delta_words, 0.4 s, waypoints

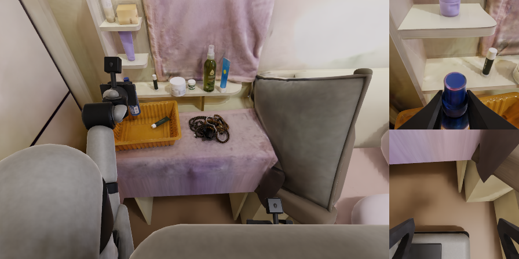R 225 665 219, 1 74 67, 100 0 -1, 89. L -227 372 562, 2 31 95, 100 0 -2, 25. Base. Camera 554, 0 72 70, 100 0 0

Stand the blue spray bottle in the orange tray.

R right 0 close 1 L left 26 down 27 near 10 tipaway 1 cw 2 close 25 B500500500
